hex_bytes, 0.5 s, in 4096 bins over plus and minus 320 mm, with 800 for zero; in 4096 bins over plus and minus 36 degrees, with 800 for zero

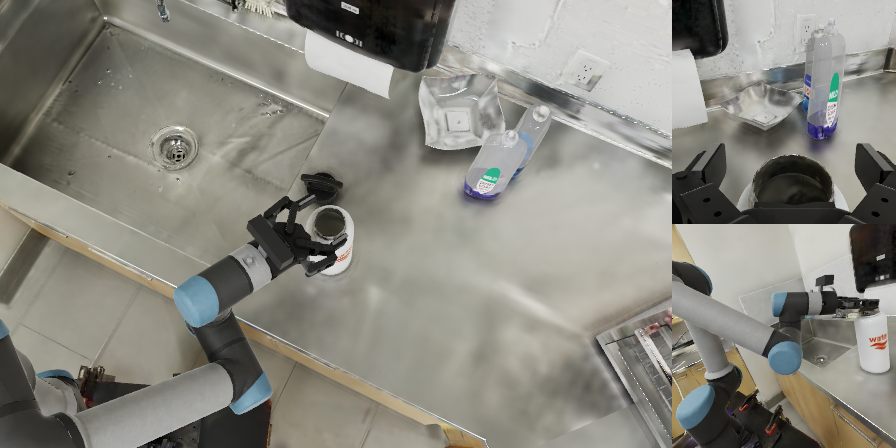R -11 1127 369, 75 29 60, 62 0 -78, 85. Camera 1628, 0 95 30, 100 0 0

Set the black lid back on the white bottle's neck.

9026F685B64947EA3E857
